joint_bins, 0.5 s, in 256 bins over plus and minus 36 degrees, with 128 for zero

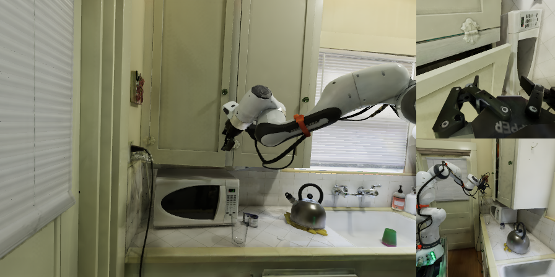R joints 68 11 -39 -97 -44 147 -11, 680 362 478, 82 -4 -57, -54 28 -79, 88. Camera -164 802 540, 92 -39 -5, -39 -92 6

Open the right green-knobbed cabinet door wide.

103 158 131 158 169 139 94 175
